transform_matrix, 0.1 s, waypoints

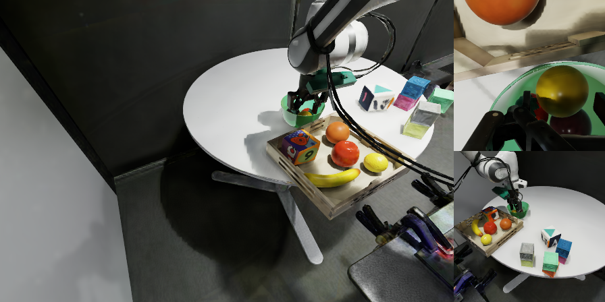R 635 46 57, 0 0 -100, 20 98 0, 70. Camera 145 538 554, 66 -25 -71, -42 -90 -8
matrix: -0.980 0.199 0.001 0.635 0.199 0.980 -0.004 0.046 -0.001 -0.004 -1.000 0.057; gripper: 0.070

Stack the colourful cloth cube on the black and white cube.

matrix: -0.981 0.194 0.000 0.623 0.194 0.981 -0.007 0.055 -0.002 -0.007 -1.000 0.110; gripper: 0.071
